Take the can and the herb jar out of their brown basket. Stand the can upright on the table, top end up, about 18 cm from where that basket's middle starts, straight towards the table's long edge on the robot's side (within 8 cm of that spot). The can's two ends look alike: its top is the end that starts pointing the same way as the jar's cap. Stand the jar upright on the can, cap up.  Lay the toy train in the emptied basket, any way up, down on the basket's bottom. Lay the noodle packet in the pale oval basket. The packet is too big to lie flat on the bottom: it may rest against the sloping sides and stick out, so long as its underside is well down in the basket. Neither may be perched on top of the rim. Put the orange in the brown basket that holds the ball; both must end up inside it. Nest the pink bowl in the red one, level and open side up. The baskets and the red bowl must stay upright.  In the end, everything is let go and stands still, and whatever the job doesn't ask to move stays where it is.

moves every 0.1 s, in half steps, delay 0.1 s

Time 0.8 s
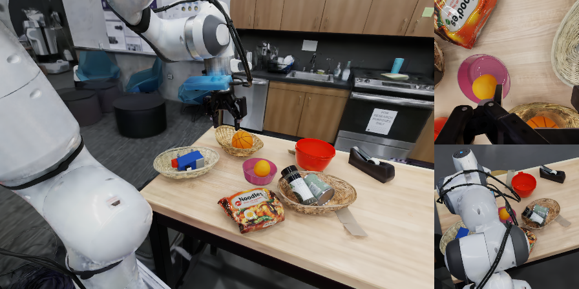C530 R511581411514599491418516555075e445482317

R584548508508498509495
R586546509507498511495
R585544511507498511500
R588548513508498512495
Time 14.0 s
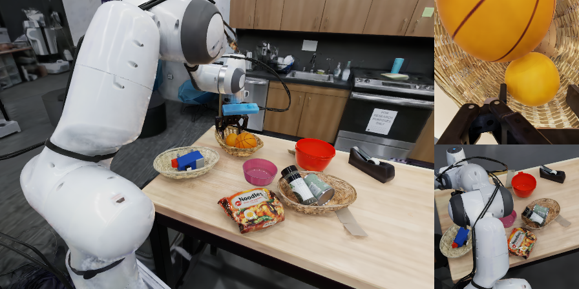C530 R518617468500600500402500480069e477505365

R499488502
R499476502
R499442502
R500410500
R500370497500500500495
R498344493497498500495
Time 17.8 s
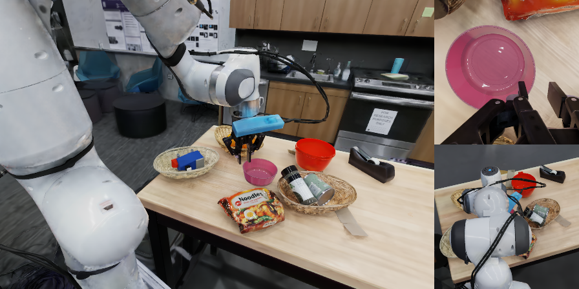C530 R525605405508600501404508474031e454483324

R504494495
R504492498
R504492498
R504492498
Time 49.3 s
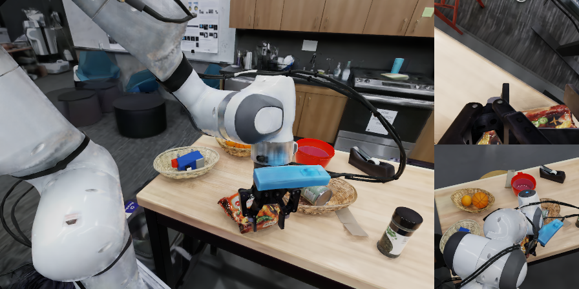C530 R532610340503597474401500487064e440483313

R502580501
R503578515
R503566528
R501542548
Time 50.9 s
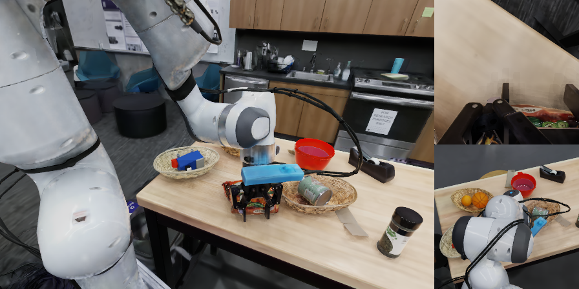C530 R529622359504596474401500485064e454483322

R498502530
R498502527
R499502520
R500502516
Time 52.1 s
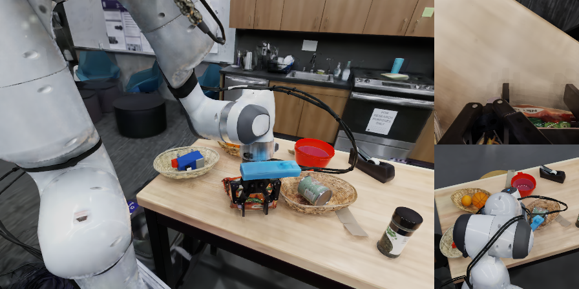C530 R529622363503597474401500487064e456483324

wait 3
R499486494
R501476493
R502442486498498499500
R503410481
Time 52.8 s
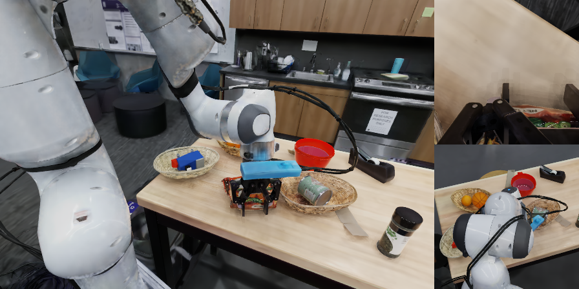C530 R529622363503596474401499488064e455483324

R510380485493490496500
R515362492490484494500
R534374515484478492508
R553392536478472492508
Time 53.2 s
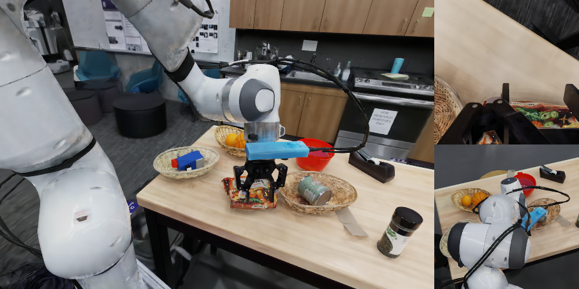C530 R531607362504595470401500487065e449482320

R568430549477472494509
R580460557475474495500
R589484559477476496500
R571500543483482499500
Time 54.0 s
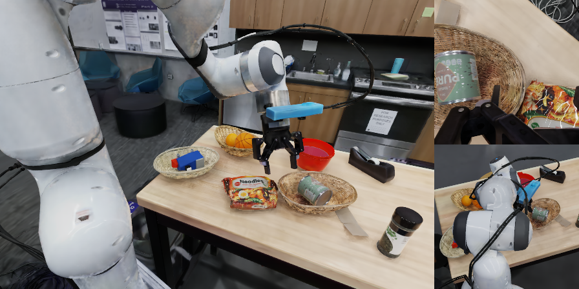C530 R548595376517589457405503469081e460484329

R570506548483486496505
R572510548481486495505
R575512547481486495500
R566510542484488494500
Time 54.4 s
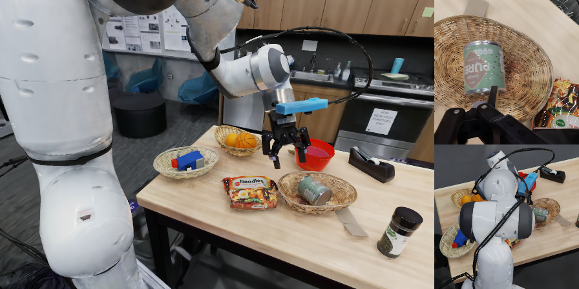C530 R557595382521585452407501462086e469487335

R557514535485488496500
R551514527487490494500
R544512519487490494500
R538510516490490494500
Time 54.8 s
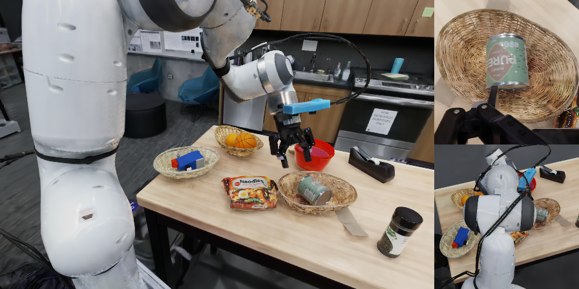C530 R564598387524582448409500458086e476491341

R534508513490492494500
R529504512491492495500
R526506506491492495500
R524506502491492495500
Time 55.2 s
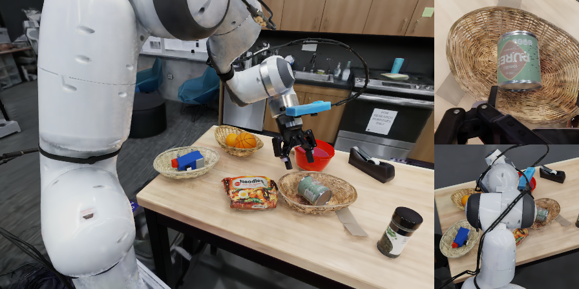C530 R567600389526580446410500455086e480493344

R524508499491492495500
R520504498492494494500
R517500498494496495500
R513496500495496496500
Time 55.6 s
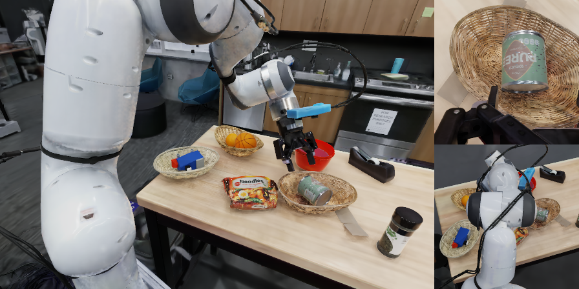C530 R569602389528579445411499454086e481495345

R513494500497496495500
R511492499497496495500
R511492499497496495500
R508494499
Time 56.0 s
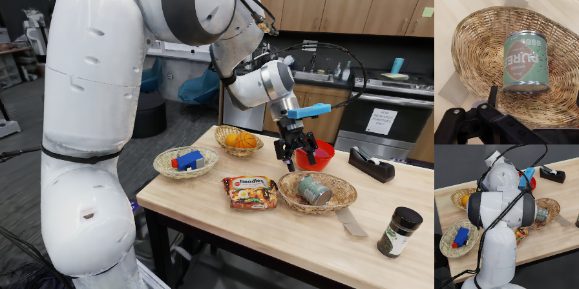C530 R570602389529578444412499453086e481495345

R506496499
hold
hold
hold
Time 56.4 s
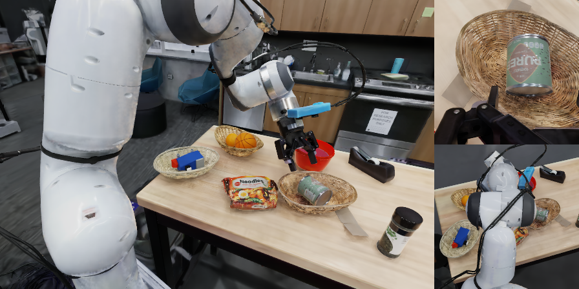C530 R570602389531577444412500452086e481495345

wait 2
R504512493
R507522485
R516546469498500499500
R523568457
R520572457
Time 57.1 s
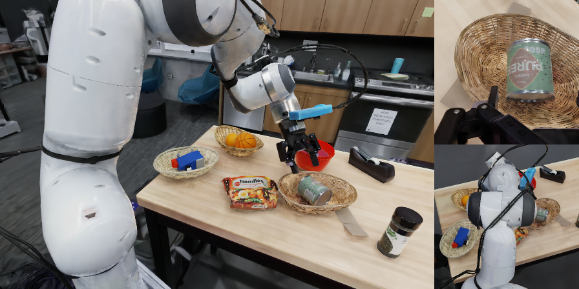C530 R572604386531576443412500453086e482496346

R520574457
R519568459
R513552469
R506538477
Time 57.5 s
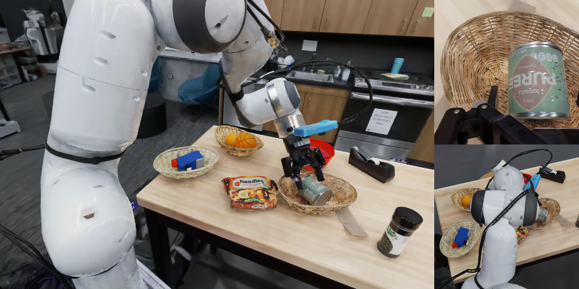C530 R576613380531575441412499453086e486498346

R502522488504498501491
R497514495504498501491
R496510499504498501460
R496510499504498501460
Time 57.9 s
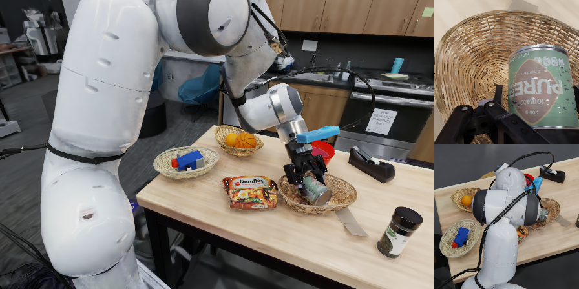C530 R577616378530575441412499453075e487499346

R496510499504498501460
R496510499504498501460
R496510499504498501460
R496508499504498501460
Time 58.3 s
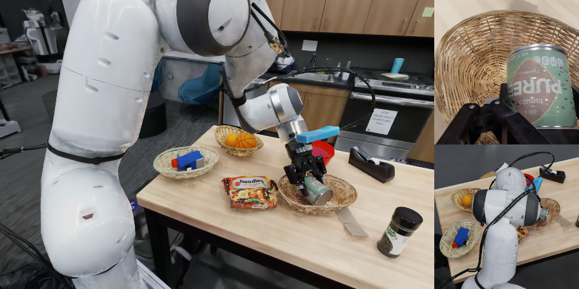C530 R577616378531575441412499453068e487499346

R496508499
R496508499
R496508499
R496508499
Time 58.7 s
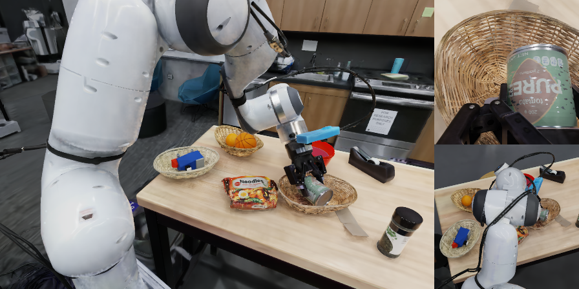C530 R577616378531575442412500453068e487498346

R496496499
R496484499
R496452499
R496418499503498503490
R493386496509498508490
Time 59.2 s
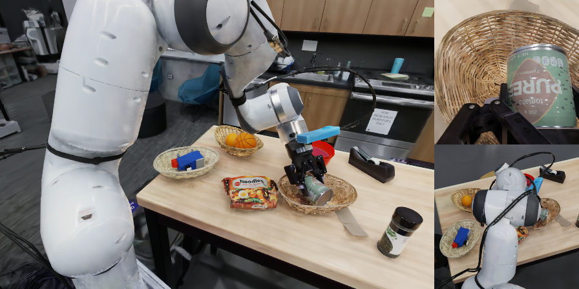C530 R577615378531576443412501453068e486497345

R488364493513496513490
R481368479520494522490
R471382466528492529490
R460408448534490534490
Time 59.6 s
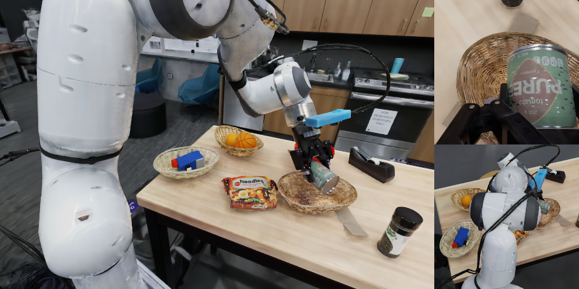C530 R578601378528582450413500452068e480492340

R455428439539488535490
R451442433541486535490
R448450431541486535490
R447456432543484533490
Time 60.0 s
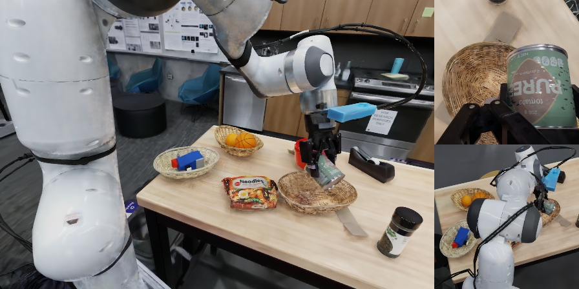C530 R574592370514593467414495449068e471487331

R447460435546484533490
R448466438546484533490
R449468439547484531490
R446472439546484533490
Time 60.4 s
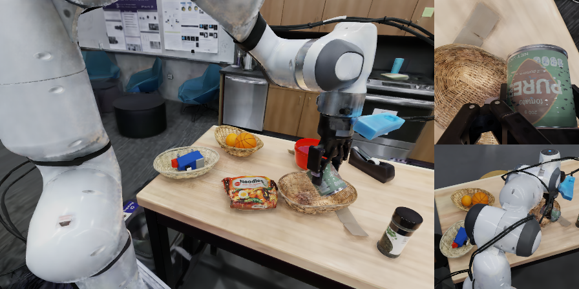C530 R568589358499599488418492444068e464484324

R442476441547484534490
R445486451549482535490
R451494459549482535490
R461512478549482535490
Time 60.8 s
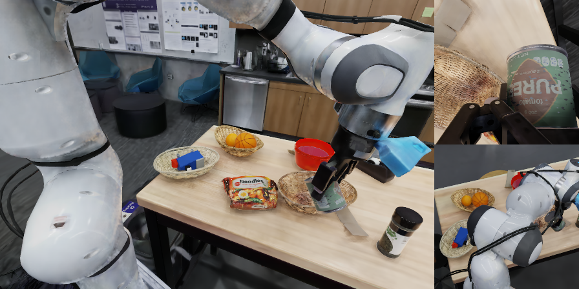C530 R562589347483598508421491439068e463483320

R472528493551482535490
R487546510551482535490
R497554519551482535490
R509534523538486526490
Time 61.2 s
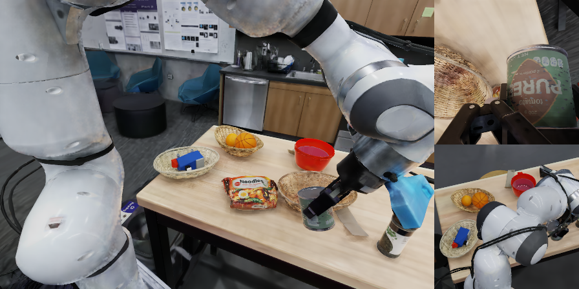C530 R556596342467590527425493434068e469485319

R515528523536486525490
R515520526536486522490
R515512526537488521490
R515502523531490516490
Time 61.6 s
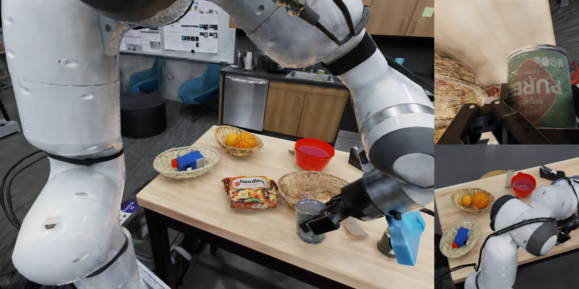C530 R555605342455581537429493430068e482489321

R515498520530490514490
R513494522528490513490
R512490520527490512490
R512488520526492509490
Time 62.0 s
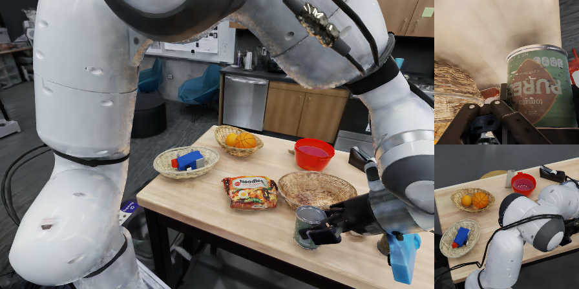C530 R556610343449575543430494429068e490494321

R512488520526492509490
R512482520523492506490
R512482520522492508490
R512482523522492508490e533522483
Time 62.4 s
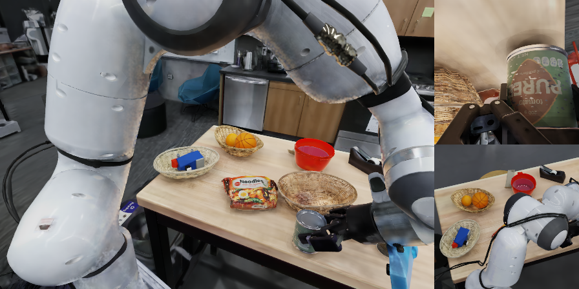C530 R556613342446571546431495428068e495496321

R512478523522494505490e527518483
R510474522520494504490
R509470518517494504490
R507466519516494503490
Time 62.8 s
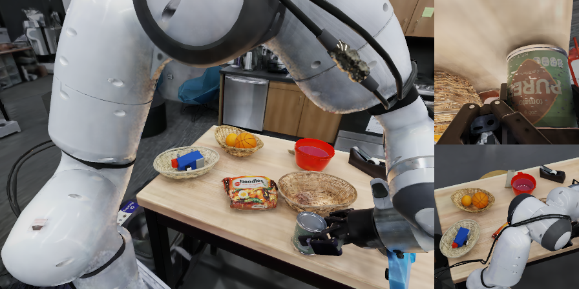C530 R556615343445568548432495427068e497498319

R508466522514494502490
R508466522514494502490
R507470519514494502490
R504480511510496501490
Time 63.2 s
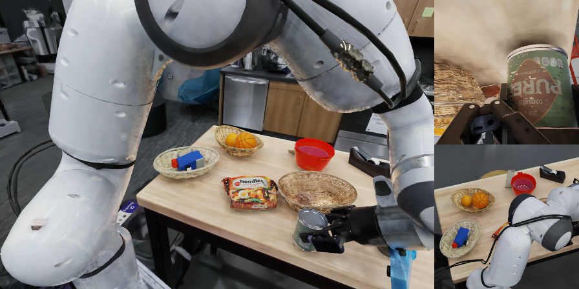C530 R557612344444566549433498426068e498499319

R501492506506498502490
hold
R497502500
hold
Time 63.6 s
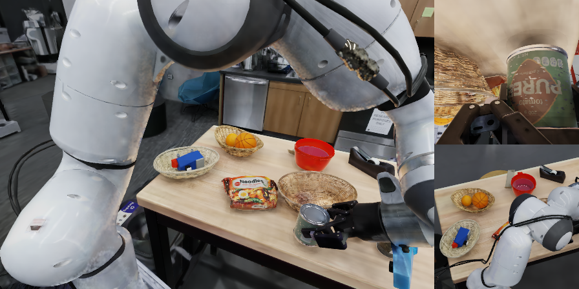C530 R557610345442564551434500425068e498499319

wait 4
R500506500
R500512500500500497490
R501524498
R503536500501500496490
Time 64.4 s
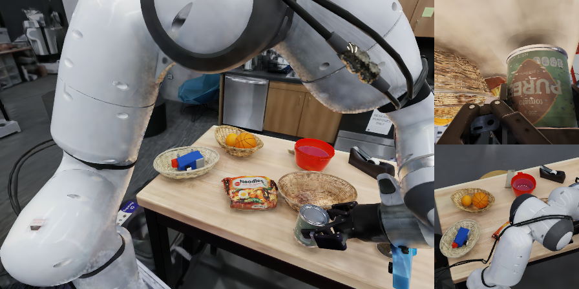C530 R557611345442564551434500425068e499500319

R503540500
R506540499
R504532498e508506484
R504524498e503502481
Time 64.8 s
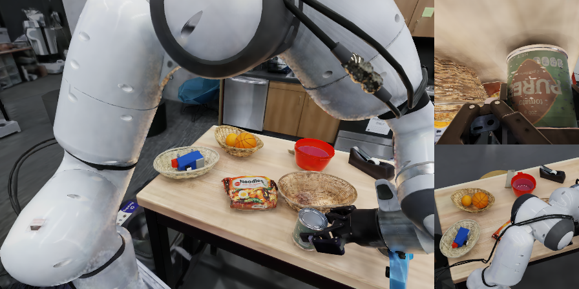C530 R557614345442563551434501425068e500501319

R504518495
R502516491
R499516492495500496521
R498516493494500498521
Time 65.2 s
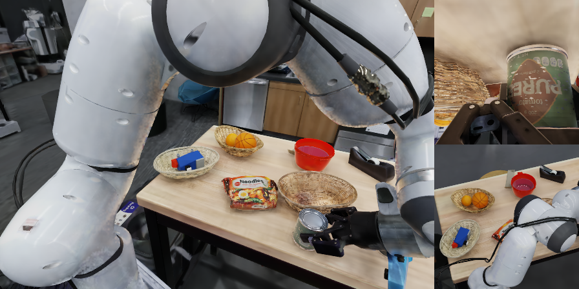C530 R558615346443562554433503425068e501501316

R498516493493500496521
R498516493493500496513
R498516493493500496500
R495514493
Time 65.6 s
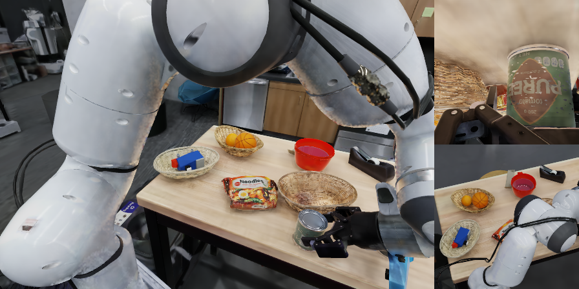C530 R558616346443563553434503425089e501501316

R493508496
R494504498
R496500499
R497496500
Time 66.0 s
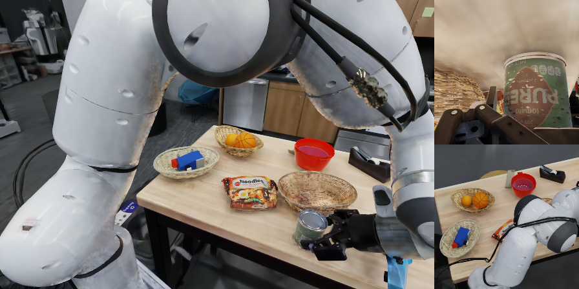C530 R558618345444564552434502425089e501501316

R499494502
R500494500
R507488495
R512482489
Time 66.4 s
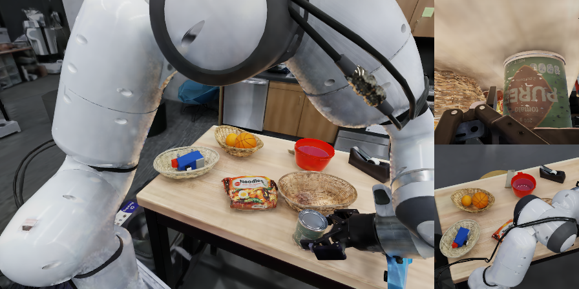C530 R558617345444565552433502425089e501501316

R525458476
R538436464
R543400461497500497500e482486477
R545376459492502494500e467476480
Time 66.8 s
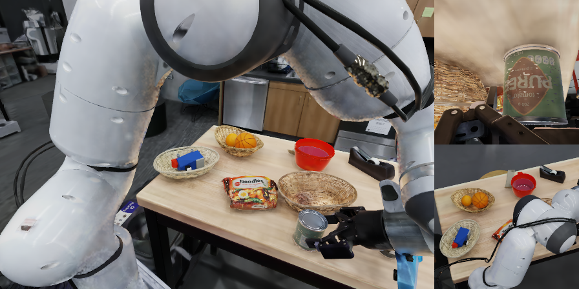C530 R561612342445566551433502426089e499499316

R536354473486504488500
R526342485482504485500
R525340495477506484495
R527342502476506482495
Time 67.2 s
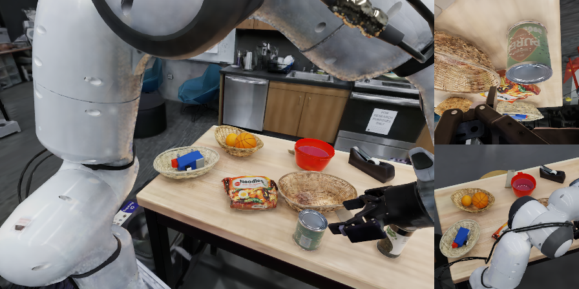C530 R567593338452574547431501428088e491494314

R537346502476506482495
R544352503476506482500
R558366502477506484500
R571376502476506485500
